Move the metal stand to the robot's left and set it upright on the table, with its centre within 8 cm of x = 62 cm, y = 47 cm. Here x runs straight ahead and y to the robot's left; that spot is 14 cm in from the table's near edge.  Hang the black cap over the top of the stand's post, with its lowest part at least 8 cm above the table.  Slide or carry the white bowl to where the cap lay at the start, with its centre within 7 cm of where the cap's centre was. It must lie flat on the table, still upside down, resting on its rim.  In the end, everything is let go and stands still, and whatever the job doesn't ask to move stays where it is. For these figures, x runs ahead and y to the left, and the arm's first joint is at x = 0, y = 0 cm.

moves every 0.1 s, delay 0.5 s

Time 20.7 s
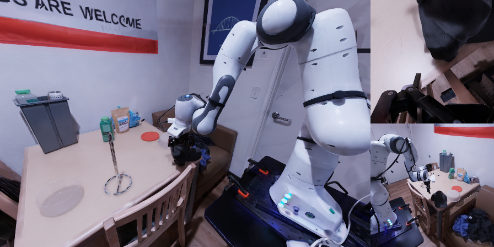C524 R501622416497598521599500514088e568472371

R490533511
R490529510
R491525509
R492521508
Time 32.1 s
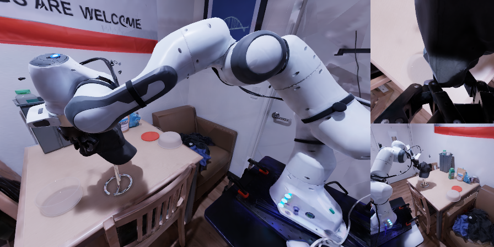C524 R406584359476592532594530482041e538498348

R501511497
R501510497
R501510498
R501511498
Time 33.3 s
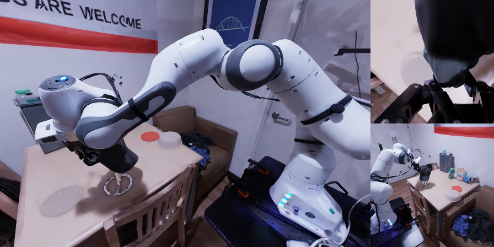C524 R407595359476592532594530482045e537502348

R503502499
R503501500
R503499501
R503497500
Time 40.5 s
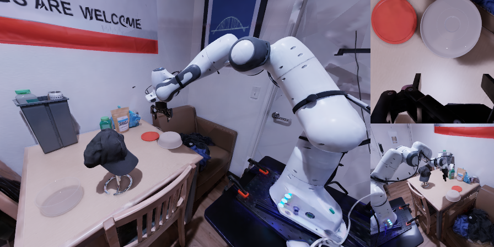C524 R466597467500597525597506477088e560493389

R508517535499498497500
R507516533499498497500
R505515529500498497500
R503513526500498497500
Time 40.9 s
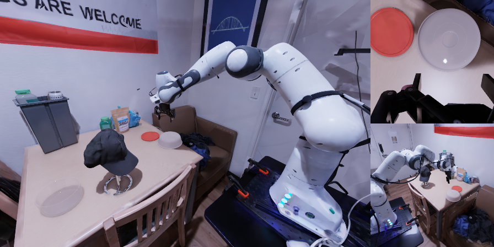C524 R471602478501597525597505477088e560500394

R502512522500498497500
R501510519500498497500
R501508517500498498500
R501507515500498498500
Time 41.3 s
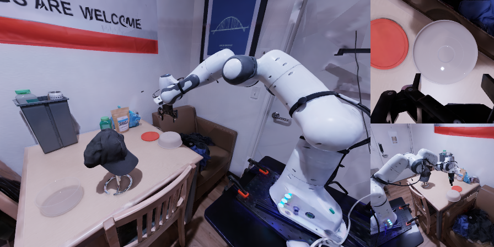C524 R475606486502597524597503477088e560506397

R501507514500498498500
R502507513500498497500
R502507513500498497500
R501506511500498498500
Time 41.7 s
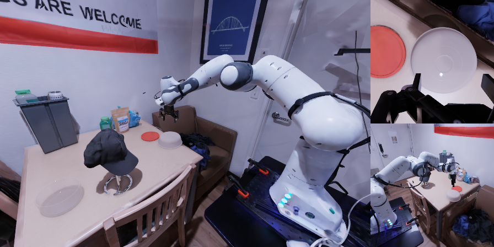C524 R476609492504597523597502477088e560511399

R499505508500498498500
R499504506500497498500
R498503504500497498500
R499502504500498498500
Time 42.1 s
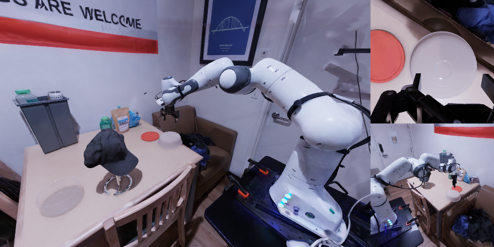C524 R478610495504597523597501476088e559515400

R499502503
R498501504
R496499504
R496497503
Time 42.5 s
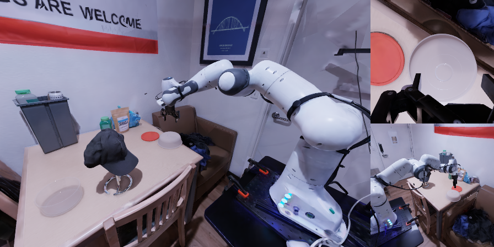C524 R478611496504597523597501477088e559517401

R497497502
R499497501
R501498501
R502500500
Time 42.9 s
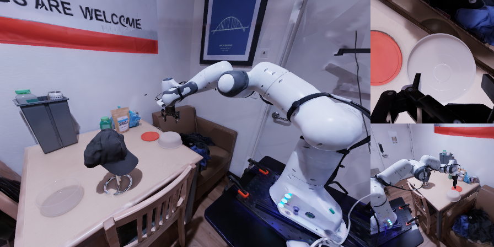C524 R478612496505597522598500478088e559519401

R502500500
hold
hold
hold
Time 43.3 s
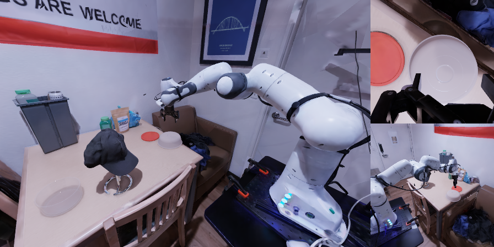C524 R477611497505597524598500479088e558520401

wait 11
R501503505502498505500
R503507512504497509500
R506513521507495515495
R509517527508494519495
R511519528509493522494
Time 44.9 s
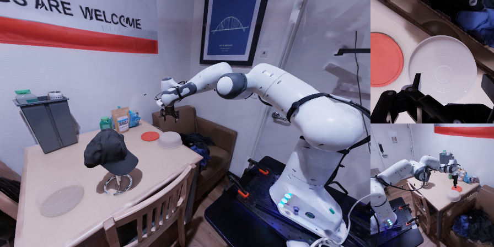C524 R478612497506597523598500478088e558520401

R511519528510492523500
R509518525510491523495
R505518523511491523500
R501521521511492524494
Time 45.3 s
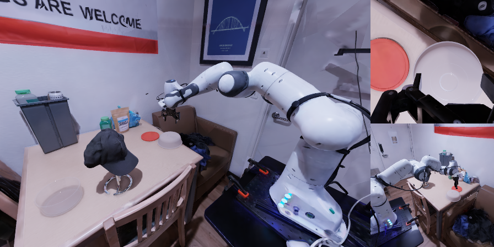C524 R478615504493595529597513481083e563518404

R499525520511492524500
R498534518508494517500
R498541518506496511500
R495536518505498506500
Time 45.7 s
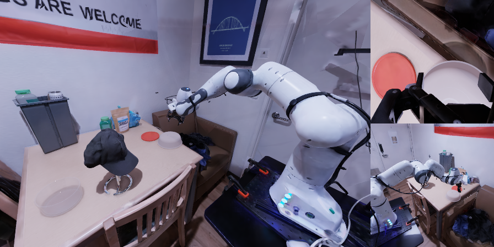C524 R482621512472589536594534489079e571519409

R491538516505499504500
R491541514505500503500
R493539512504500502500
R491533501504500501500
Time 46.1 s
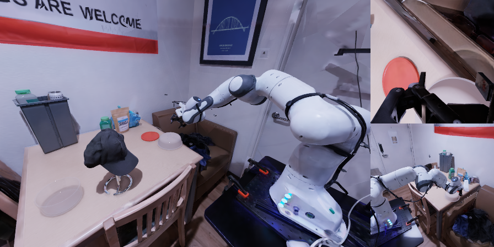C524 R486631517452579539585552498075e580529415

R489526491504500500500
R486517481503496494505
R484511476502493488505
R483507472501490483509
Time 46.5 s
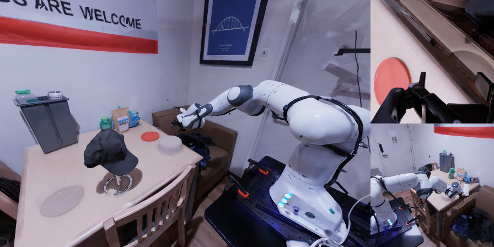C524 R484641519449577539583555499075e580541415

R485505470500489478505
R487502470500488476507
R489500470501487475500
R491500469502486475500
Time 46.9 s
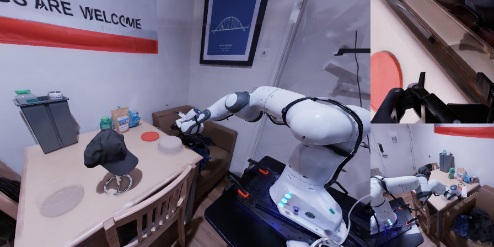C524 R481649514450578538585553503080e577546413

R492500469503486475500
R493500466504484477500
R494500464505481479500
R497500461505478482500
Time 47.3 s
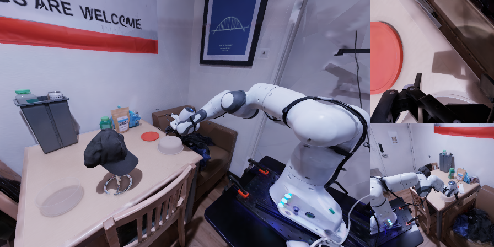C524 R475650504462587531592535515088e570543410

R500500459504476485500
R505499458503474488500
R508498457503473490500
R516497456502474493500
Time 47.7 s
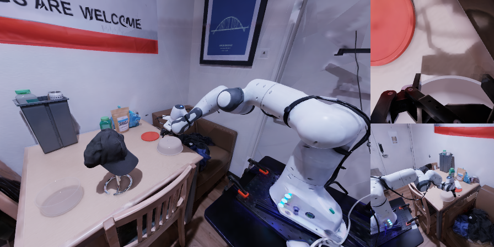C524 R470650493476593528594515531088e564538406

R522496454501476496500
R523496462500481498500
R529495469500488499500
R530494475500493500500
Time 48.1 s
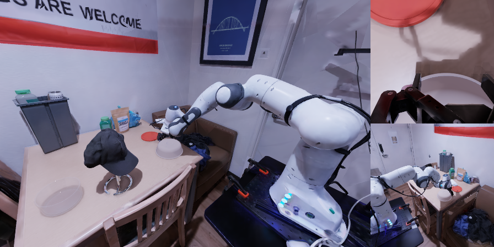C524 R469651481481595525585503553088e561531405

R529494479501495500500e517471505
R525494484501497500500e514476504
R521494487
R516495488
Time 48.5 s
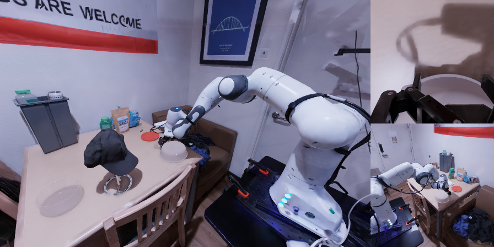C524 R472652472480595522575500566088e563523405

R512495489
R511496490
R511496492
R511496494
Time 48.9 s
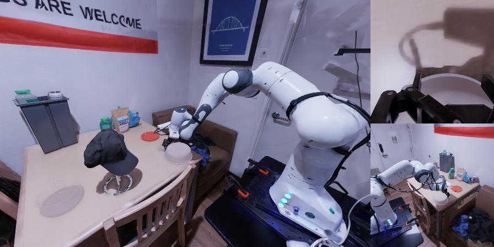C524 R481651467479596521571500570088e567517407

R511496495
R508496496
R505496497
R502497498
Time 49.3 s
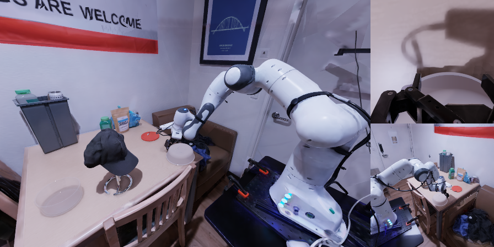C524 R484651464479596520571501570088e568514407

R501497499
R500497500
R500498500
hold
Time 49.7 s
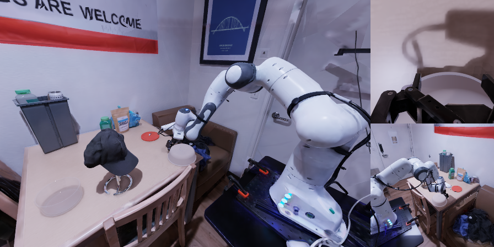C524 R486651463479596520571501570088e569512407

hold
hold
hold
hold
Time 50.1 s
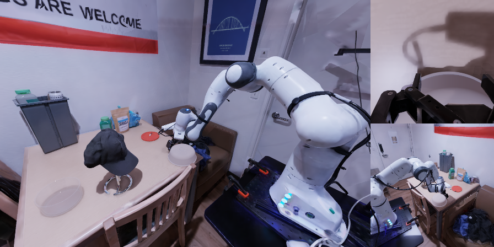C524 R487651463479595521571501570088e569511406

R495492505
R490484510
R487467513
R485454515
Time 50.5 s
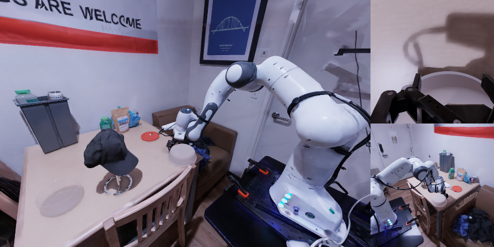C524 R487650463478595521571501570088e569510406

R489442512
R494435509
R499433505498499498500
R503433500497498497500e530462496
R506454496496498497500e525474499
R507475495496498497500
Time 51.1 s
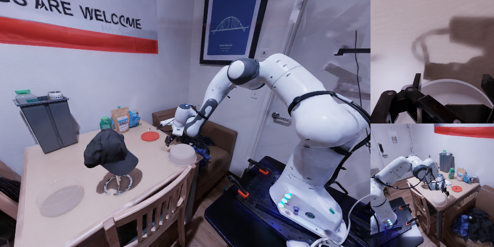C524 R483641466477594524572500570088e571506405

R508493495497498498500
R506503495497498498500
R504505496497498498500
R502502498497498499500
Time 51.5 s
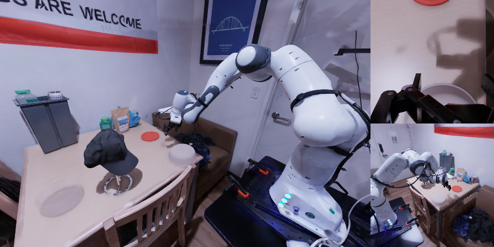C524 R480620469477594525572499569088e575497404

hold
hold
R499502500
R498503500
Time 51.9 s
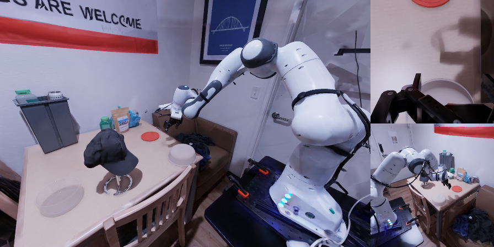C524 R481616468478595524572499569088e579493403

R497503500
R497502500
R498501502
R498500503
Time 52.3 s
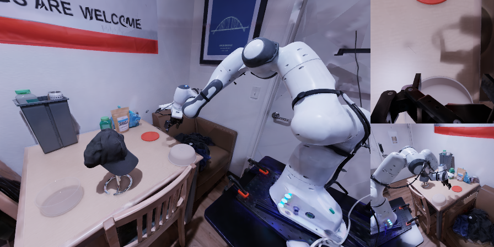C524 R482616468478595522571500570088e580493404

R498499503
R499499502
hold
hold
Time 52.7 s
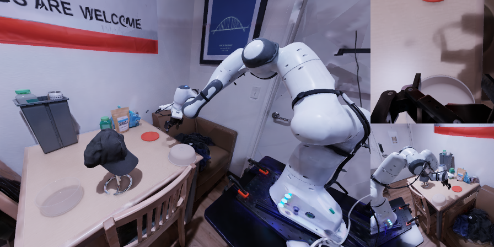C524 R482617467478595521571501570088e580493404

hold
hold
hold
hold
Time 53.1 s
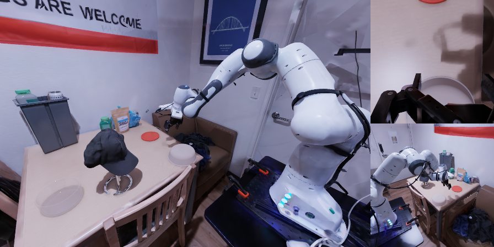C524 R481616468478595521571501570088e580493404

hold
hold
hold
hold
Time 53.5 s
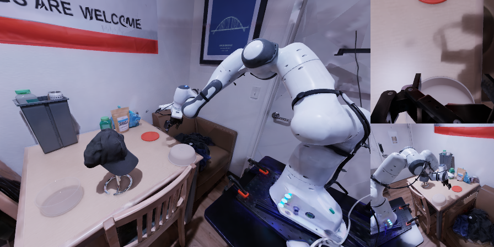C524 R481616468478595521571501570088e580494404

hold
hold
hold
hold
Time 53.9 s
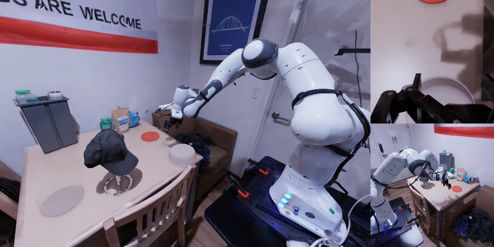C524 R481616468478595521571501570088e580494404

done
